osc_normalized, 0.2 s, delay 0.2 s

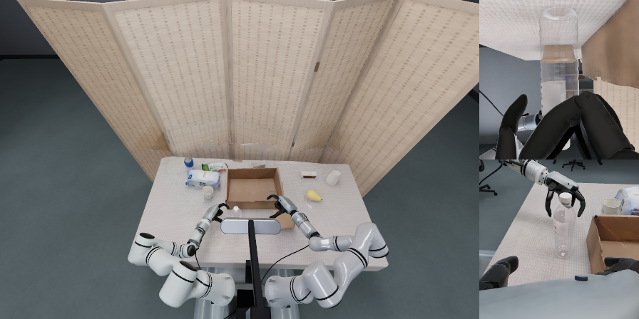R 387 -107 213, -9 89 -44, 99 11 0, 95, tips -4 80 137, -10 161 141, -18 80 87, -32 84 75, -49 86 65. L 376 132 121, 7 -96 -27, 100 7 2, 77, tips 23 80 134, 41 145 145, 31 82 79, 47 86 69, 60 82 57. Camera -82 24 1229, 62 4 -78, 5 -100 -1

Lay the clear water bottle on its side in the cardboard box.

[0.000, 0.000, 0.000, 0.000, 0.000, 0.000, -1.00, 0.000, 0.000, 0.000, 0.000, 0.000, 0.000, 0.000, 0.000, 0.000, 0.000, 0.000, 0.000, 0.000, 0.000, 0.000, -0.001, 0.005, -0.037, -0.010, 0.008, 0.023, -0.63, 0.000, 0.000, 0.000, 0.000, 0.000, 0.000, 0.000, 0.000, 0.000, 0.000, 0.000, 0.000, 0.000, 0.000, 0.000]
